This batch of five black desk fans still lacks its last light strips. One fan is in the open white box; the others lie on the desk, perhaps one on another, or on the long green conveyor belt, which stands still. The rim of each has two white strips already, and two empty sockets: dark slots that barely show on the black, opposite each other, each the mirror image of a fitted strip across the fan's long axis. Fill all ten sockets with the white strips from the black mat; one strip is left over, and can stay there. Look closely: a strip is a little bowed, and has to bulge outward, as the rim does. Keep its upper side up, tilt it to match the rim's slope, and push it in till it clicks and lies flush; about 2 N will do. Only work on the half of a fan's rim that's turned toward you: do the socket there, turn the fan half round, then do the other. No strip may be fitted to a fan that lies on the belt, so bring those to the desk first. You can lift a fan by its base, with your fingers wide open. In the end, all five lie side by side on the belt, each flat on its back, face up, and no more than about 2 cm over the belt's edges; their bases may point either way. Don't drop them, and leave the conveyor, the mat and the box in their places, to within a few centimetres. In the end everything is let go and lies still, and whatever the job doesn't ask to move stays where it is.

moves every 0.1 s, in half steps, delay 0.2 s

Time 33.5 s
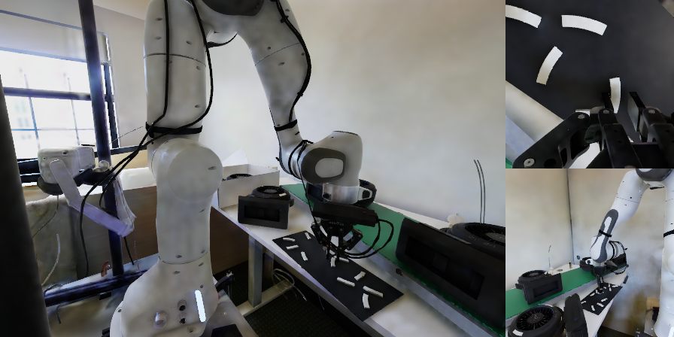C511 R555587379500600500408500539022e479438359

R500498496
R500502496
R499504498
R499504498
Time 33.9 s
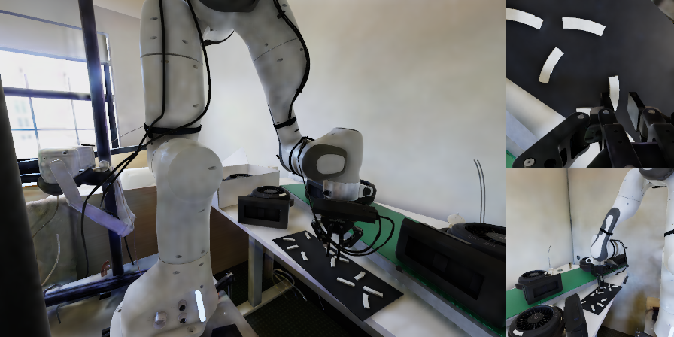C511 R555586379500600500408500540022e477437358

R499504498
R499504498
R499504498
R500504500
R500504500
R500504500
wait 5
R502504504
R504506503501498497500
R504512503
R504516503
R502518504
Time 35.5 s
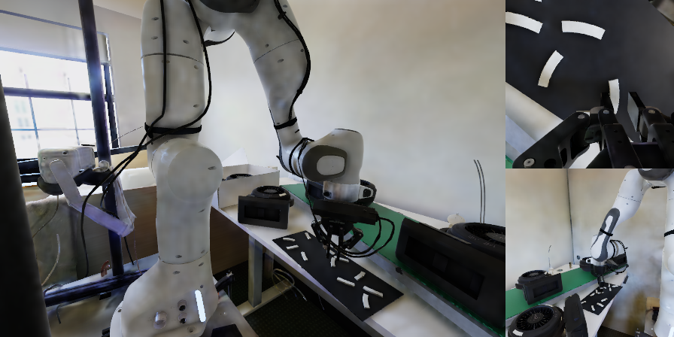C511 R555587378500600499409500540022e478438359

R502518504502496499500
R500516504
R503514505
R503512505
